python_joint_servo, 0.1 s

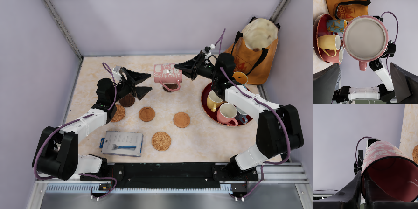R joints 16 92 60 31 -44 89, 386 -48 303, 50 86 0, -1 0 -100, 6. L joints -16 79 38 40 34 -89, 341 81 257, 64 -77 -2, 1 -1 100, 87. Camera -107 17 855, 49 4 -87, 1 -100 -4
right.servo_j([0.282, 1.600, 1.052, 0.549, -0.762, 1.556])
right.gripper.move(0.006)
left.servo_j([-0.287, 1.379, 0.665, 0.702, 0.592, -1.557])
left.gripper.move(0.087)

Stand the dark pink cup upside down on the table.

right.servo_j([0.284, 1.597, 1.047, 0.549, -0.758, 1.552])
right.gripper.move(0.000)
left.servo_j([-0.342, 1.479, 0.699, 0.777, 0.530, -1.560])
